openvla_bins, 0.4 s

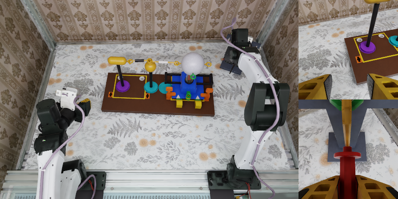R 394 -186 1027, 32 -12 94, 89 37 -26, 15. L -264 2 881, 25 -55 79, 96 22 -15, 40. Camera 959, -3 -50 -87

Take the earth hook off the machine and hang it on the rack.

128 129 128 128 128 128 0 128 128 128 128 128 128 111
